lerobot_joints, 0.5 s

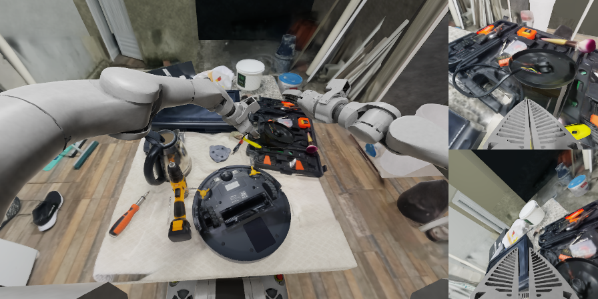R joints -39 -77 -30 -118 123 4 -16, 672 -233 252, 88 33 -34, -2 -69 -72, 18. L joints -27 2 114 -38 -77 20 -29, 662 -141 50, 25 -57 -78, -91 -40 0, 0. Base. Head 0 50. Camera 46 25 650, 66 -1 -76, -1 -100 1
{"right_j1.pos": -38.9, "right_j2.pos": -76.8, "right_j3.pos": -30.3, "right_j4.pos": -117.7, "right_j5.pos": 122.6, "right_j6.pos": 4.3, "right_j7.pos": -16.0, "right_grip.pos": 15, "left_j1.pos": -26.9, "left_j2.pos": 2.4, "left_j3.pos": 113.8, "left_j4.pos": -38.4, "left_j5.pos": -76.6, "left_j6.pos": 20.1, "left_j7.pos": -28.6, "left_grip.pos": 0, "forward.pos": 0.0, "left.pos": 0.0, "turn_left.pos": 0.0, "pan.pos": 0.0, "tilt.pos": 49.5}

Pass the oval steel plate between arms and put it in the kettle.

{"right_j1.pos": -38.9, "right_j2.pos": -76.8, "right_j3.pos": -30.3, "right_j4.pos": -117.7, "right_j5.pos": 122.6, "right_j6.pos": 4.3, "right_j7.pos": -16.0, "right_grip.pos": 16, "left_j1.pos": -26.0, "left_j2.pos": 1.9, "left_j3.pos": 113.7, "left_j4.pos": -37.0, "left_j5.pos": -76.5, "left_j6.pos": 18.4, "left_j7.pos": -29.3, "left_grip.pos": 0, "forward.pos": 0.0, "left.pos": 0.0, "turn_left.pos": 0.0, "pan.pos": 0.0, "tilt.pos": 49.4}
